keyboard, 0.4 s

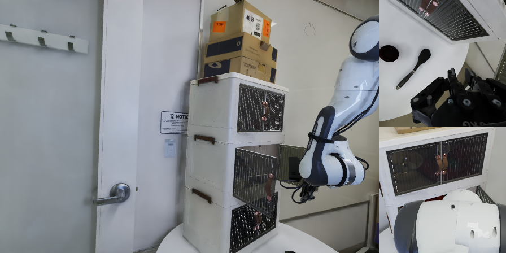R 529 328 810, 5 87 49, 38 -47 79, 26. Camera 628, 0 4 100, 100 -5 0

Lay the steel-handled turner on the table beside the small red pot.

> a18 r24 w41 i4 q7 l4
